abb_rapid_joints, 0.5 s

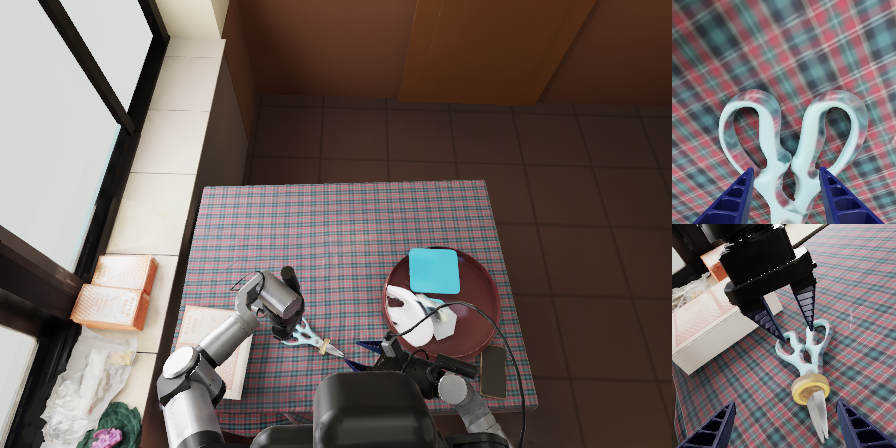R joints 9 -36 20 -115 -92 38 -142, 289 -43 132, 45 84 -31, 75 -54 -38, 66. L joints -51 34 -47 -76 59 84 -15, 382 123 37, -4 -7 -100, 88 -47 -1, 44. Camera 52 28 1324, 47 -3 -88, -4 -100 1
T_ROB_R: MoveAbsJ [9.2,-36.2,19.9,-114.9,-91.6,38.4,-141.6], vmax, fine, tool0;
T_ROB_R: g_MoveTo 65.6;
T_ROB_L: MoveAbsJ [-51.4,33.5,-46.6,-76.4,59.2,84.2,-15.0], vmax, fine, tool0;
T_ROB_L: g_MoveTo 44.0;

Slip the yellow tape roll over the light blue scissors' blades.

T_ROB_R: g_MoveTo 66.3;
T_ROB_L: MoveAbsJ [-54.2,38.4,-42.8,-85.7,63.6,92.4,-19.2], vmax, fine, tool0;
T_ROB_L: g_MoveTo 44.2;
